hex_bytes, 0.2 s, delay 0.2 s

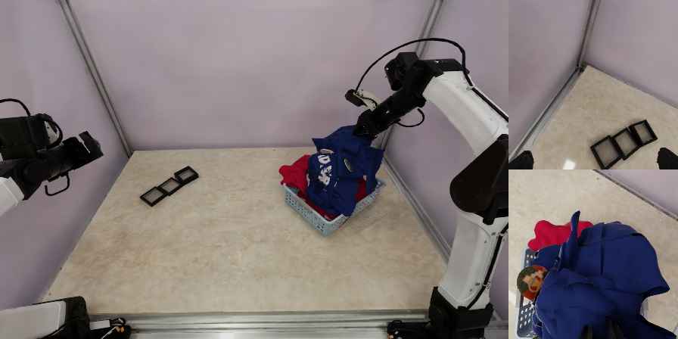R 295 388 612, -36 83 43, 79 2 62, 11. L -474 377 525, -21 43 88, 89 -29 36, 91. Camera 662, -1 65 76, 100 2 0

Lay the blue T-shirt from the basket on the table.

85378C7EA819840811FFF800800800800800800000
